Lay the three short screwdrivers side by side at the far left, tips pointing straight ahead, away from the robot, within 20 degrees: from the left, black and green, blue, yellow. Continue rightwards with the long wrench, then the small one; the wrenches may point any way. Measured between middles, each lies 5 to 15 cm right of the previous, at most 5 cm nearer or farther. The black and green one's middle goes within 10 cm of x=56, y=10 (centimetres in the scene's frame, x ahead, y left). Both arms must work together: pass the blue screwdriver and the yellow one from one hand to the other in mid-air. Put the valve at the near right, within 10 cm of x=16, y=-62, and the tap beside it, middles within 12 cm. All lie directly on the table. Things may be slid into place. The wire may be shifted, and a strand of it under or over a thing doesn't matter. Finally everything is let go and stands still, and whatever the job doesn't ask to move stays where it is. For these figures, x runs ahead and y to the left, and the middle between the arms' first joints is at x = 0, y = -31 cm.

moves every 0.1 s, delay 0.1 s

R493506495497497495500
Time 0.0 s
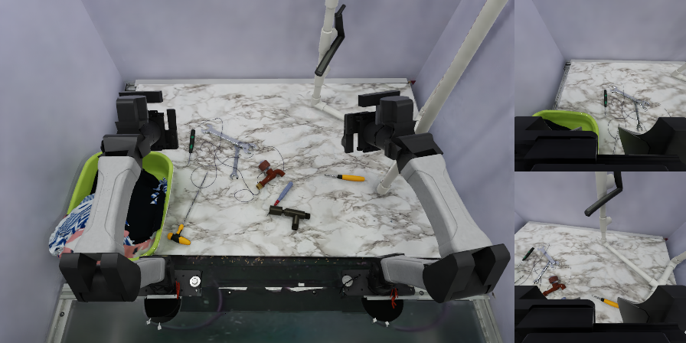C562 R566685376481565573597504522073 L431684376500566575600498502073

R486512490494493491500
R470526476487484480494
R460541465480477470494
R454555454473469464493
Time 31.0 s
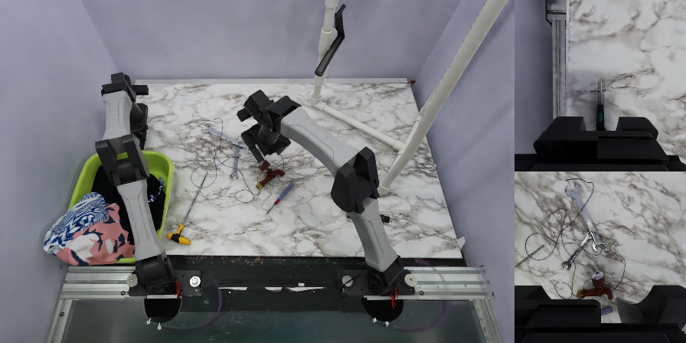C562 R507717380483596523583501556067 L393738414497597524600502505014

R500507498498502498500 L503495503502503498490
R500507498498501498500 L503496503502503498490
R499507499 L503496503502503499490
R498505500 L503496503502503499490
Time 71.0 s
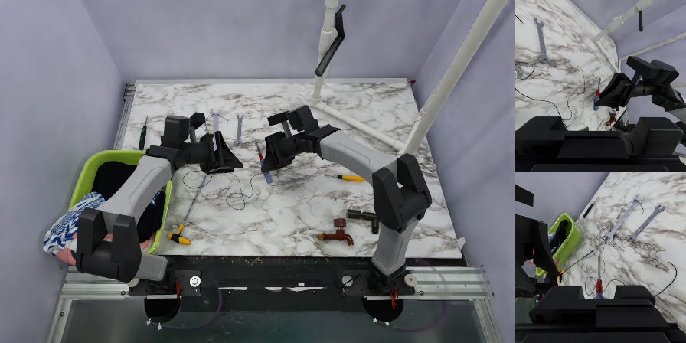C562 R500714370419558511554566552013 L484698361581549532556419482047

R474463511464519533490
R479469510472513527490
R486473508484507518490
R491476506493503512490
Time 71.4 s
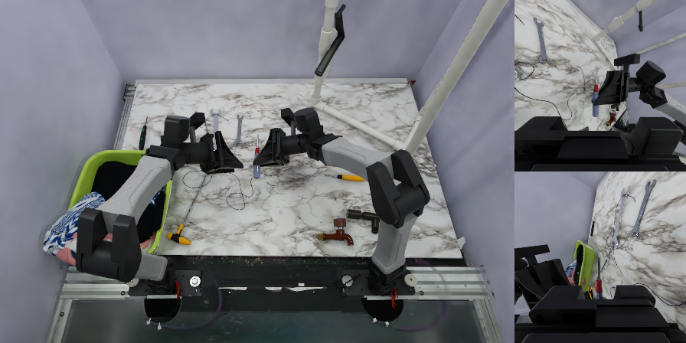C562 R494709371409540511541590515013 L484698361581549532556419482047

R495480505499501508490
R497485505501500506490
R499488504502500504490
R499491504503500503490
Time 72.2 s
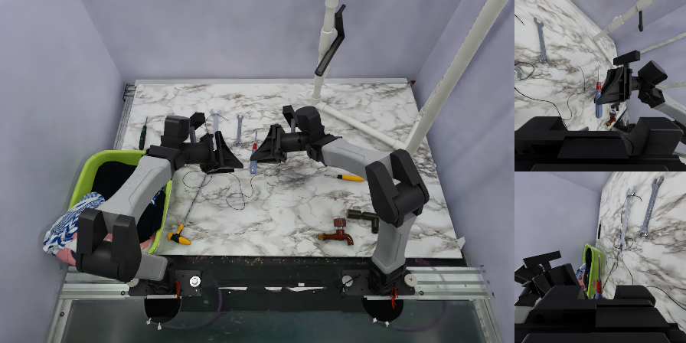C562 R493705372407534511535593513013 L484698361581549532556419482047

R500497501
R500497501
R500497500
R500497500
R500497501
R500497501
R500497500
R500497500
R500497501
R500497501 L504503502
R500497500 L508506503
R500498500 L517513508
L526518512
L531520514
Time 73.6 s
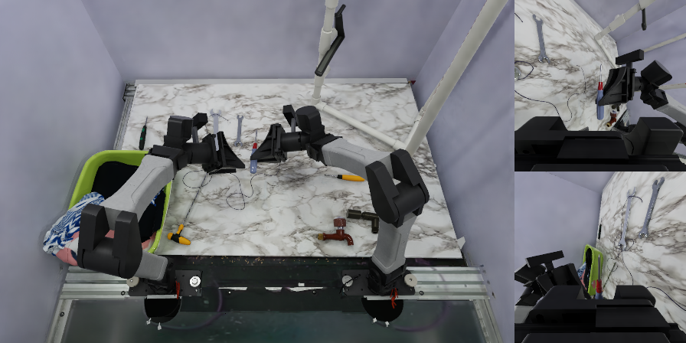C562 R493705373407534511535593514013 L486701362581550531557419482047

L530518515
L522510515503497498500
L515504513504497498500
L508500510504497498500
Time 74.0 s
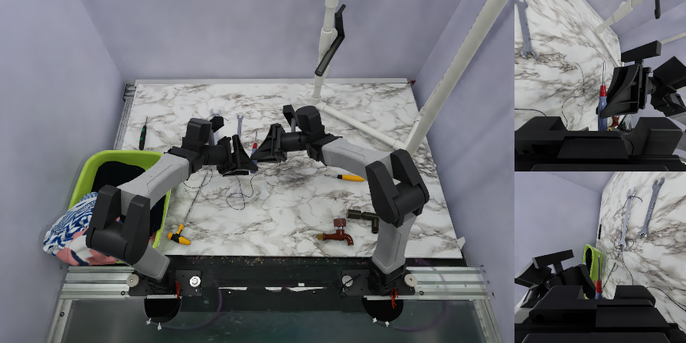C562 R493705373407534511535593514013 L495708365581551530557419483047

L505499507503498499500
L504499504
L503500502
L503500501
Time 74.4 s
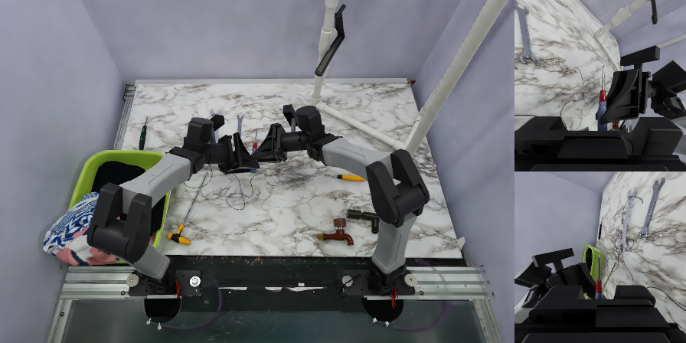C562 R493705373407534511535593514013 L495707366581550532557419483047

L503500501
L503500501501500499460
L502501500501500500460
L501502500500500500467
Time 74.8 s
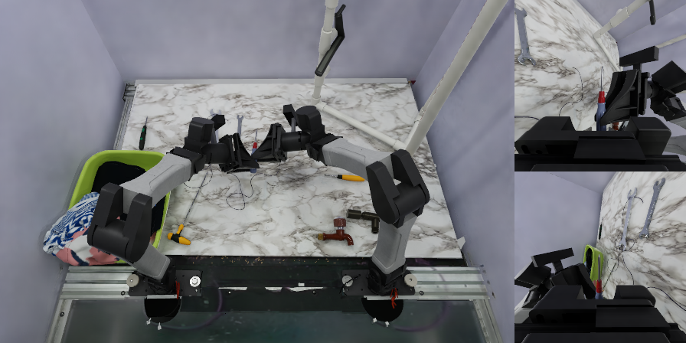C562 R493704373407534511535592515013 L496707367581549532556419482025

L499502500500500500484
L499502499500500500485
L499502499500500500485
hold
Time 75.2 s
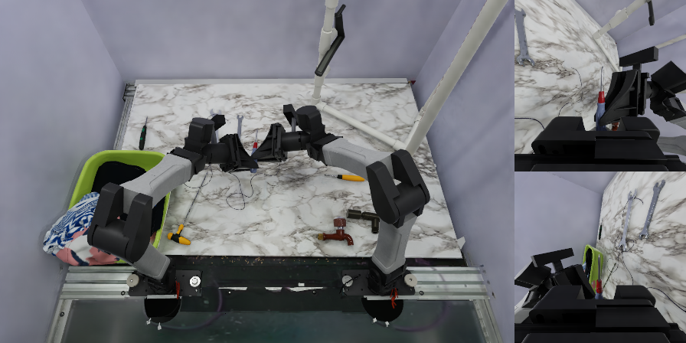C562 R493705373407534512535592515013 L496707367581548533556419481016

hold
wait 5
R499500500499500501533
R499499500499500501533
R499499500499500501530
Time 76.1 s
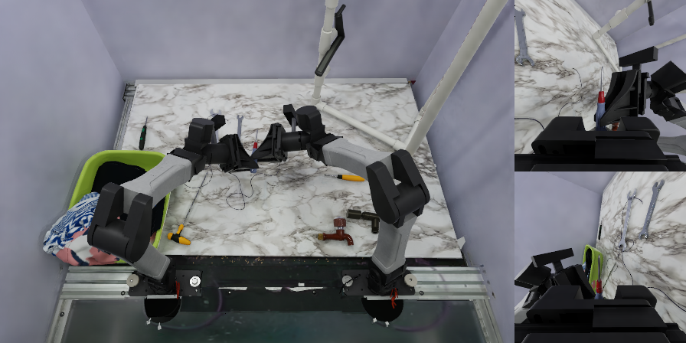C562 R493704373407534512535593514026 L496708366581548533556419482016

R500501501501500500508 L500497501
L501495503
R500502501 L501495503
R500502500 L501495503
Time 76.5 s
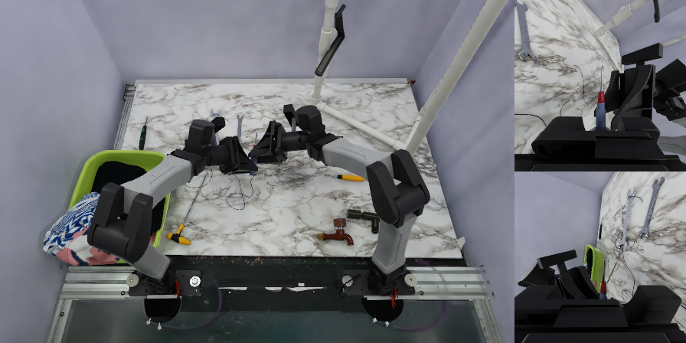C562 R493704373406533511535593513045 L496709365581550532556419483016

R500502500 L501495503
R501502500 L502495503
R501502500 L502495503
R500502500 L501495503
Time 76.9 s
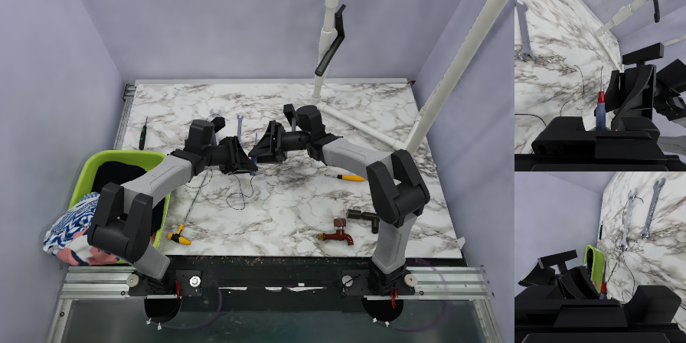C562 R493704373406533511534593514045 L496709365581550532556419483016

R506500499 L501495503
R512498499 L501496503
R526494496500500499500 L501497502
R540491493500499498500 L500499501
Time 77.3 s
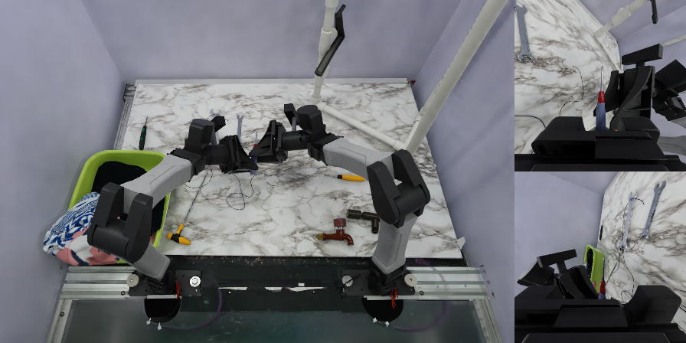C562 R495703373406532512534593516045 L496708366581549532556419482016

R554496491504496490500 L491501506500499503490
R561504490509493482500 L483502511500498506490
R565517489516486470500 L462507522499497514490
R569525489522480461500 L442515530498495522490
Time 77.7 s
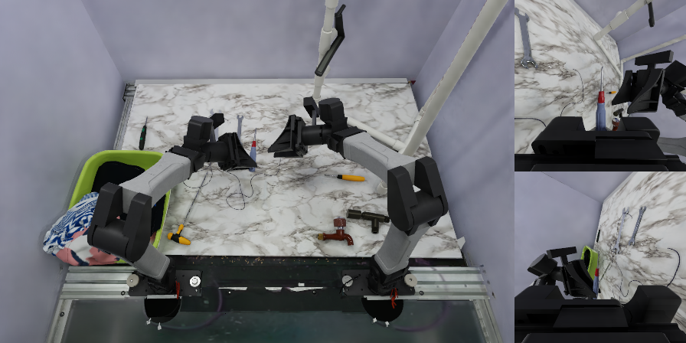C562 R510700375409539515542587526045 L494706369580550534558421481016

R573533487525474455500 L427523533496494528490
R579541484523470450500 L421529529494494531490
R584547483519465448500 L419531524492495532490
R588548484516462446500 L419532522491496533490
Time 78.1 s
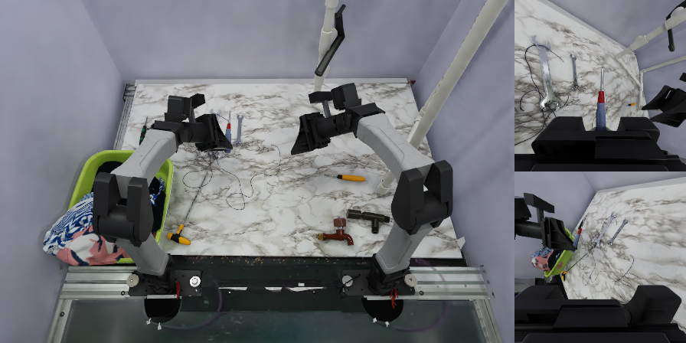C562 R531703376430570515560547564045 L470708387559568544579440486016

R590548487512459447500 L418530523491496533490
R591545488508457447500 L418528524492495533490
R588538492504456450500 L417526524493495532490
R584532496502455453500 L417524524493494532490
